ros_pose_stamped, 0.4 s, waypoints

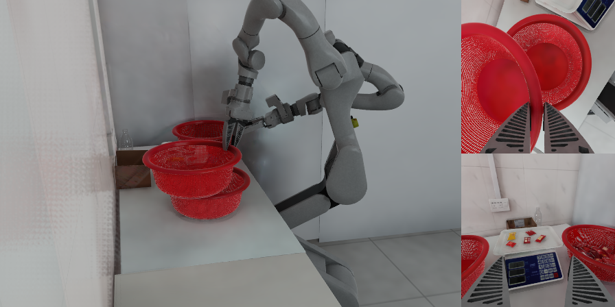R 350 -246 222, 92 3 -38, 3 -100 -1, 119. L 351 149 270, 21 21 -96, -67 -68 -29, 25. Camera 100 1841 868, 14 -93 -34, -99 -14 0
right_pose: {position: {x: 0.3500, y: -0.2463, z: 0.2222}, orientation: {x: -0.830, y: -0.008, z: -0.557, w: 0.014}}
right_gripper: {position: 0.1191}
left_pose: {position: {x: 0.3509, y: 0.1492, z: 0.2698}, orientation: {x: -0.916, y: 0.374, z: -0.059, w: 0.136}}
left_gripper: {position: 0.0247}

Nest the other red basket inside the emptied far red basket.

left_pose: {position: {x: 0.3180, y: 0.0386, z: 0.2658}, orientation: {x: -0.883, y: 0.445, z: -0.066, w: 0.131}}
left_gripper: {position: 0.0000}
